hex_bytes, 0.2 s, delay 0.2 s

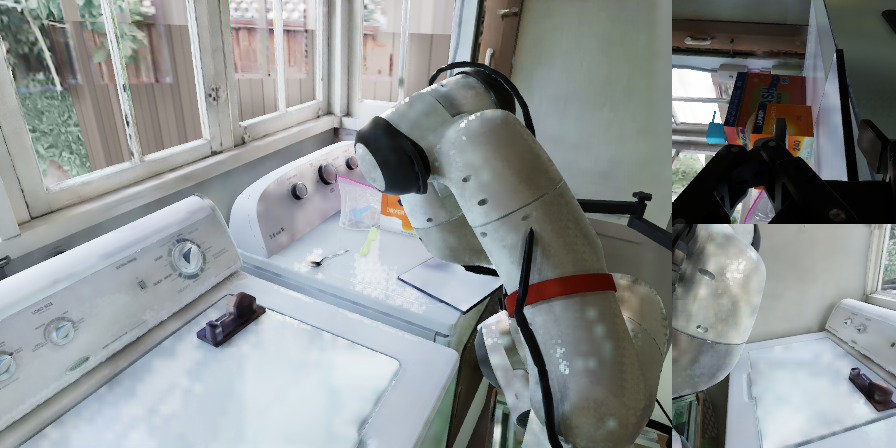R 378 577 836, 18 -4 98, 3 100 4, 57. Camera 606, 0 44 90, 100 0 0

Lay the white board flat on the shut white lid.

7B981B8327F37FF803594
